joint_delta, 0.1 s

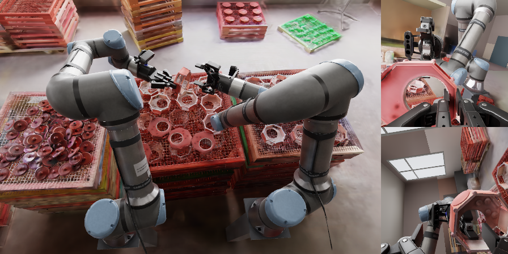R joints -66 -118 -122 60 127 97, 548 -32 315, 48 88 0, -12 7 -99, 87. L joints -79 -125 -73 -151 40 160, 521 59 276, -48 -87 -12, -87 46 19, 14. Camera -123 26 954, 53 -3 -85, -6 -100 0

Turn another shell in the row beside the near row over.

R509497507496496500501 L506449531407494622486
